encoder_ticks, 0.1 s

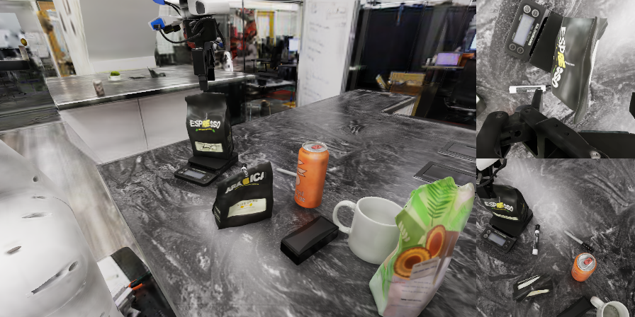R joints -5 -16 20 -112 6 101 66, 473 155 260, 8 3 -100, 81 58 8, 85. Camera 18 -372 382, 65 60 -46, 67 -74 -3
1987,1861,2274,777,2122,3199,2800,85

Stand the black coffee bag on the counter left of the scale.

1988,1870,2284,777,2133,3217,2837,85
